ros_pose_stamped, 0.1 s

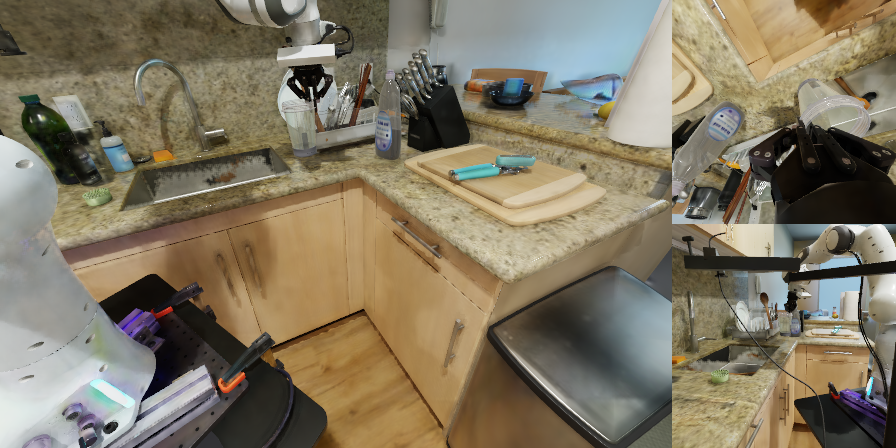R 711 142 360, 22 15 -96, -57 82 0, 10. Camera 49 -433 513, 66 52 -55, 59 -81 -6
pose: {position: {x: 0.7110, y: 0.1416, z: 0.3601}, orientation: {x: -0.296, y: 0.946, z: 0.038, w: 0.128}}
gripper: {position: 0.0097}

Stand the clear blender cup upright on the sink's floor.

pose: {position: {x: 0.7112, y: 0.1444, z: 0.3609}, orientation: {x: -0.296, y: 0.945, z: 0.040, w: 0.129}}
gripper: {position: 0.0003}
